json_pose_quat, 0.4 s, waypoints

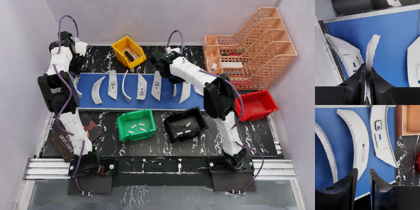R 393 -107 123, 50 -47 -73, -11 -87 49, 16. L 451 422 106, 36 10 -93, -18 -97 -17, 3. Camera -203 36 946, 49 -2 -87, -2 -100 1
{"right": {"position": [0.393, -0.107, 0.123], "rotation": [0.259, 0.929, 0.015, 0.265], "gripper": 0.016}, "left": {"position": [0.451, 0.422, 0.106], "rotation": [0.068, -0.977, 0.103, -0.176], "gripper": 0.003}}

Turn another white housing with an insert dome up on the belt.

{"right": {"position": [0.329, -0.116, 0.140], "rotation": [0.215, 0.928, -0.142, 0.271], "gripper": 0.017}, "left": {"position": [0.439, 0.413, 0.161], "rotation": [0.177, -0.962, 0.139, -0.154], "gripper": 0.000}}
